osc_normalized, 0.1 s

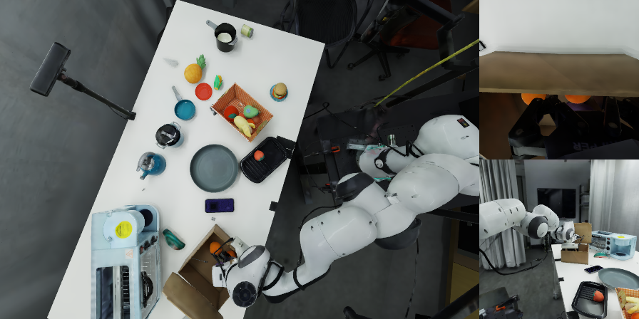R 784 322 39, 21 12 -97, -63 78 -4, 69. Camera 668 -52 886, -2 -10 -99, -98 18 0

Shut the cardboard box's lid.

[0.000, 0.000, 0.022, 0.000, 0.000, 0.000, -0.53]
